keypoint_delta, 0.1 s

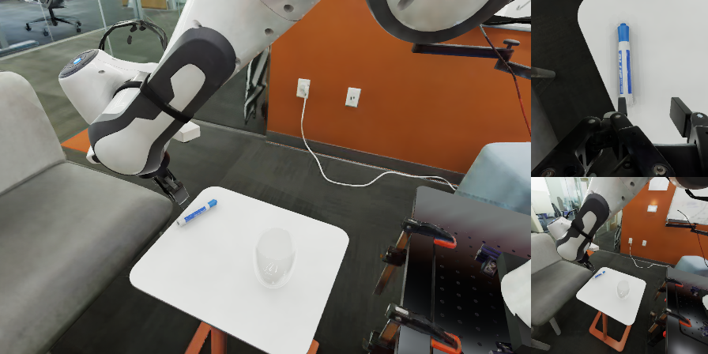R -176 486 543, 26 94 23, 70 -2 -71, 48. Camera 589, 3 61 79, 100 -5 0

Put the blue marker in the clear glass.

R493515502493497508504499506
